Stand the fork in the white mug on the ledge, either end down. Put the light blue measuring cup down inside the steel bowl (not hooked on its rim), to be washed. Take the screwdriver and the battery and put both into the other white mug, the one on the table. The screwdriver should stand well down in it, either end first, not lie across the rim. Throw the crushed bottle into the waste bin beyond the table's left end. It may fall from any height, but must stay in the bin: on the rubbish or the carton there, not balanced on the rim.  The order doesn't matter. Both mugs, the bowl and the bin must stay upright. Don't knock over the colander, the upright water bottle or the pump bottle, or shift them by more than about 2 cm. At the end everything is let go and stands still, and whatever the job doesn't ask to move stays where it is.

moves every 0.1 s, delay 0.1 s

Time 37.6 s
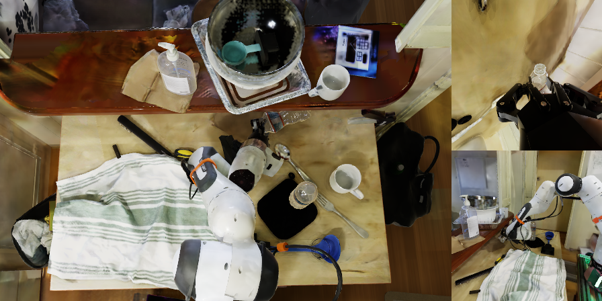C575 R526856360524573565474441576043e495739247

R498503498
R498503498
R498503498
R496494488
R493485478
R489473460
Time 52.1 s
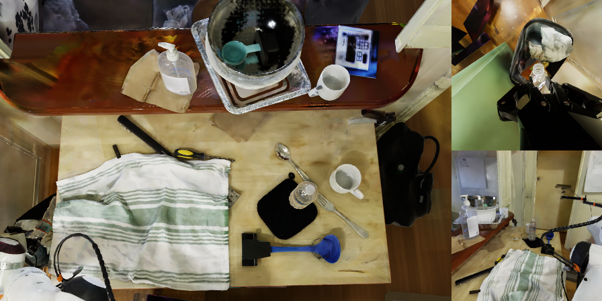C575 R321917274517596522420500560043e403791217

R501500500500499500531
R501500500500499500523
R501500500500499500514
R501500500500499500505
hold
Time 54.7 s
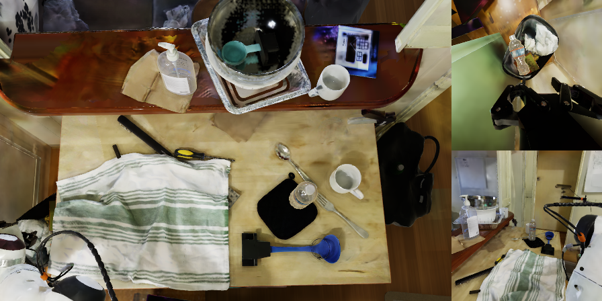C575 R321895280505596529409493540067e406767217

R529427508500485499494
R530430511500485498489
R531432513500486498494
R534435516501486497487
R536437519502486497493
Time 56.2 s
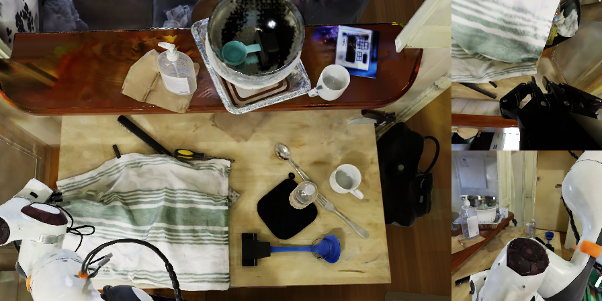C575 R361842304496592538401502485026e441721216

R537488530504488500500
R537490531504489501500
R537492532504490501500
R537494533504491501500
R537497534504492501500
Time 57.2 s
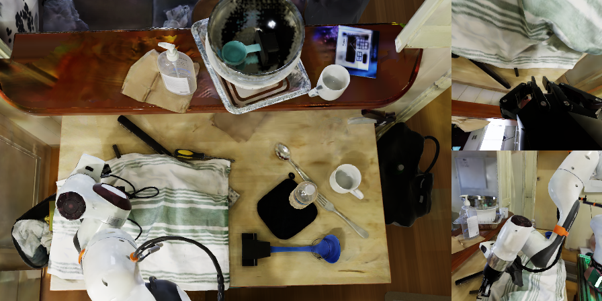C575 R393842322486589542407503462026e455718221

R520504529501498502500
R514505527500498503500
R509506525
R506506524
R505505523
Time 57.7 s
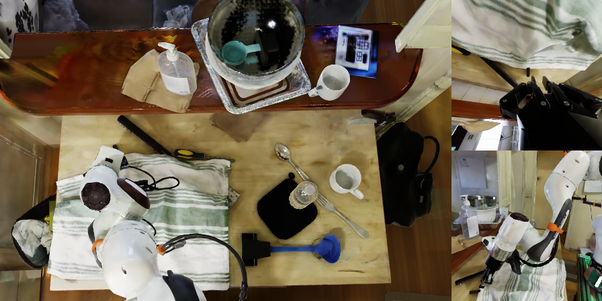C575 R403844327483589542409502459026e460718225

R503505522
R501504522501500503500
R501504522
R502504522
R502504522
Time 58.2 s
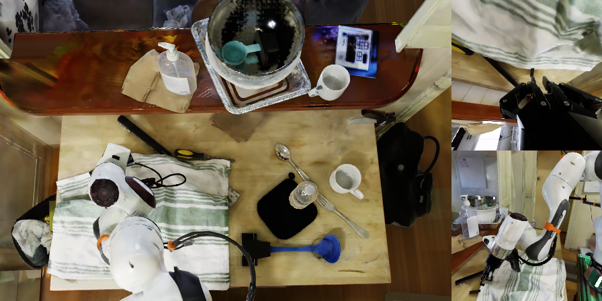C575 R407845329482589542409502458026e462719227

R499503521
R497502519
R495501518
R494501518
R494501518
R495501518
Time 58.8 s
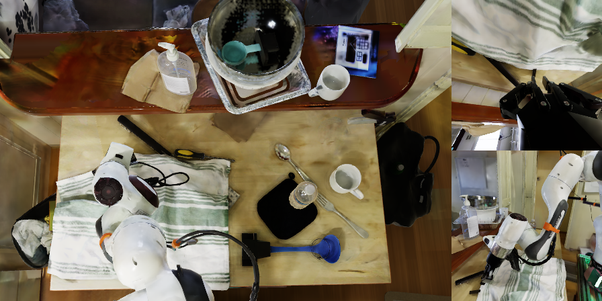C575 R408846330482589542409501458026e463720228

R495501518
R496500515
R497500510
R498500505
hold
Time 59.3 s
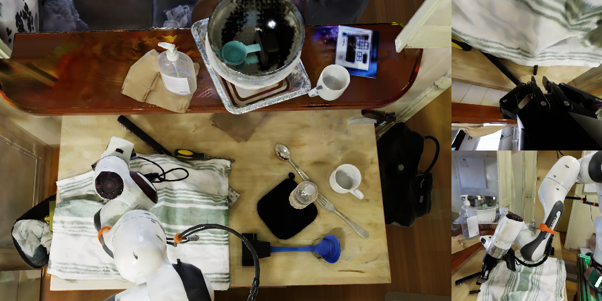C575 R407846334481588543409500459026e463721230

R500498499
R501498498
R501498497
R502499497
R502499497
R502499497
R502499497
R502499497
R502499497
R498510506499501499500
R494522514499503499500
R492530520500503499500
R489537524500504500500
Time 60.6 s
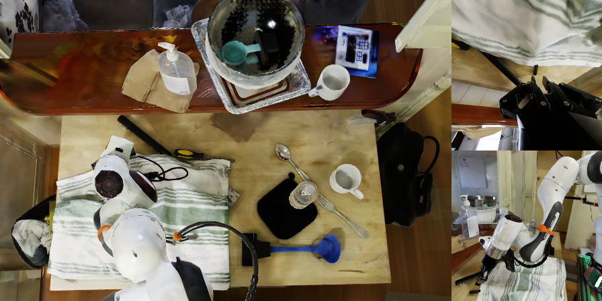C575 R407848335481589542409500459026e462723232

R488537522500503501500
R489534518
R492527515
R494521512
R494514510
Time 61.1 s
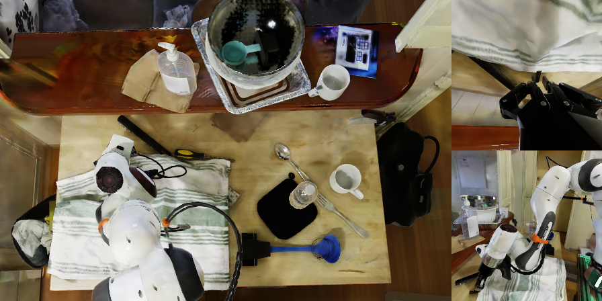C575 R405858338482589541409500460026e458729238

R494510509
R494507508
R495505508
R495505508
R495505507
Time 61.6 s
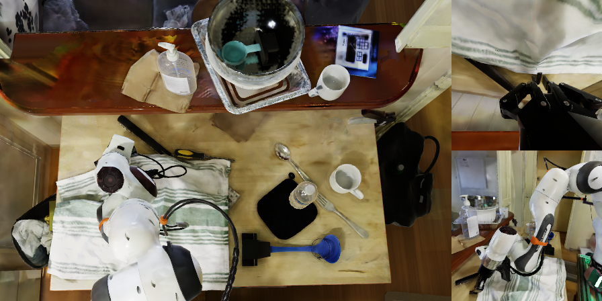C575 R405860339482589542408500460026e456731239

R495505506501502501473
R496505504501501500474
R498503503500500500477
R500501501500500500486
R502501500500500499487
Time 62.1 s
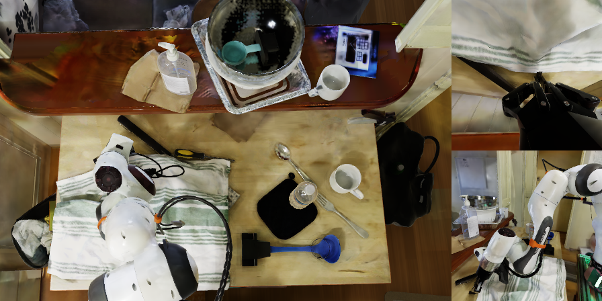C575 R403861341482588543408500462014e455733240

R502501499500500499487
R502501498
R502501498
R502501498
R502501498
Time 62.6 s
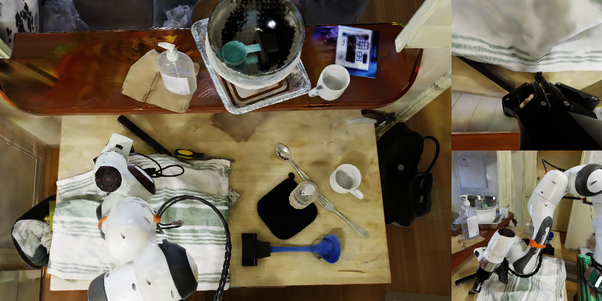C575 R403861341482588543408500462014e454733240

R503486496
R504472494
R507454487
R510438478
R510447477
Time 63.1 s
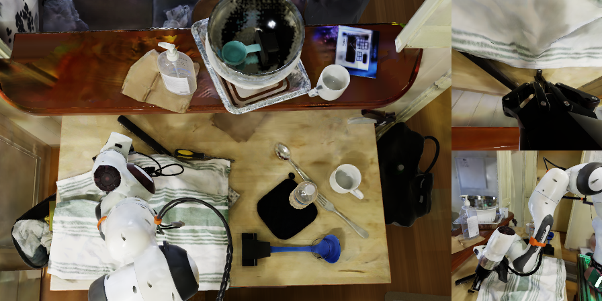C575 R403857342482588544407500462014e455731238

R510461477
R508478481498498499490
R505489484498498499490
R503493488498498499490
R502493491
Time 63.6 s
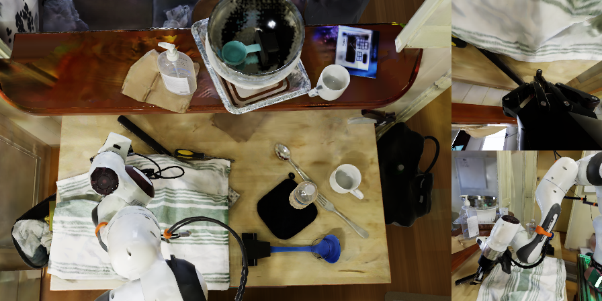C575 R405847338482588544407500463014e460723232

R502491493
R502492495
R502494497
R501498498
hold
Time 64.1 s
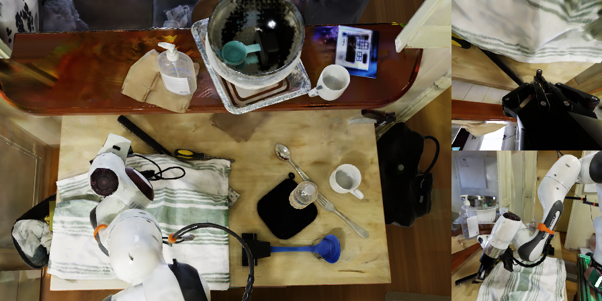C575 R406845336482589543408500461014e461722230

R499502501
R499502502
R499502503
R499501503
R498501503
R498501503
R498501503
R498501503
R513499502499504500490
R528496501498508500490
R542493500497511499490
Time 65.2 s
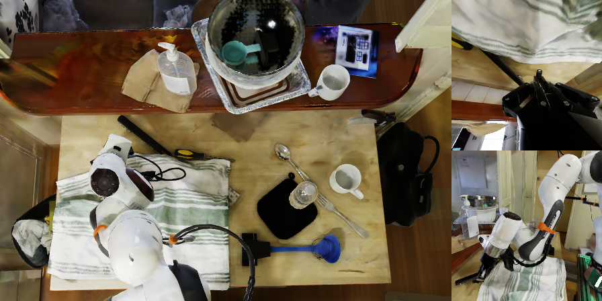C575 R407845336483589542407500463013e462721229

R550489497497513499490
R553486493497514498490
R553484489497514498490
R552484487496515499490
R552484486496515500490
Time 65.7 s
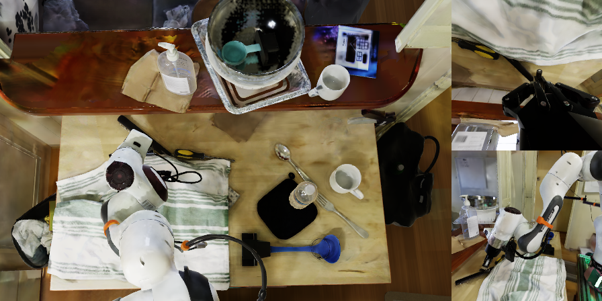C575 R424843338490591541403501476013e466719227

R552484486496515500490
R552485487496515500490
R552485487496515500490
R551486487497515500490
R551486488497515500490
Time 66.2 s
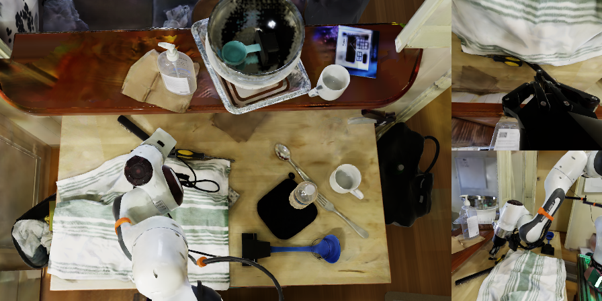C575 R443839336498593537400500493013e470715222

R551486488497515500490
R550486488497516500490
R550486488497516501490
R550486488497516501490
R549486489497515501490
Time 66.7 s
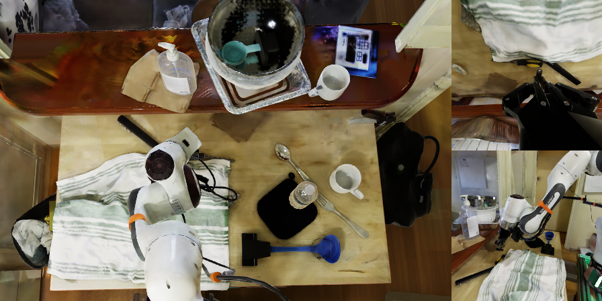C575 R461836335504594533400501509013e474712217

R549486489497515501490
R549486490497515501490
R549486491497515501490
R549486492497515501490
R549486494497515501490
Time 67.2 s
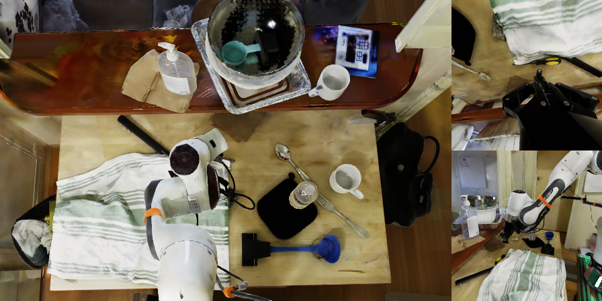C575 R480832332508596528403500526013e477711214

R549486495497514501490
R549486496497514501490
R549486496497514501490
R549487497497514501490
R549487496497514502490
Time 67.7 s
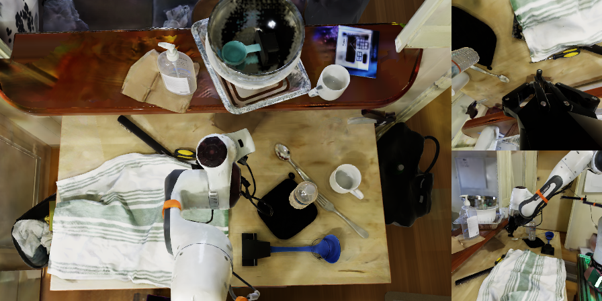C575 R498829331511597522409501542013e480710213

R549488497497514502490
R550490497497514502490
R550492497497514501490
R551494498497514501490
R551496499497514501490
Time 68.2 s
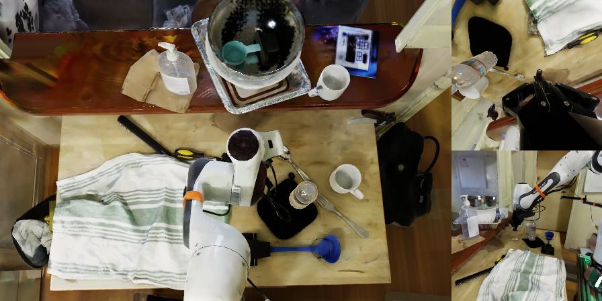C575 R516825328511598516417500556013e484710213

R551498499497515502490
R552500499497516502490
R552500499497516502490
R553501499497516502490
R553502498497516502490
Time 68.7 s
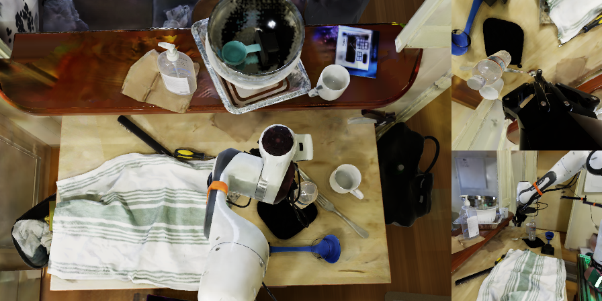C575 R534823325510599511428500569013e487712216

R553502498497516501490
R553503497497517501490
R553504497497517502490
R552505496497518502490
R553506495497518502490
